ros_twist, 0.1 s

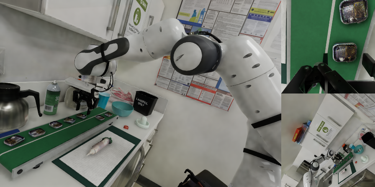R 700 242 85, -1 0 -100, 82 57 -1, 63. Camera 35 532 432, 69 -69 -23, -63 -72 29

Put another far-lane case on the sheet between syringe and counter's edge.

twist: {linear: {x: 0.001, y: 0.004, z: -0.057}, angular: {x: -0.02, y: 0.01, z: 0.06}}
gripper: {position: 0.062}
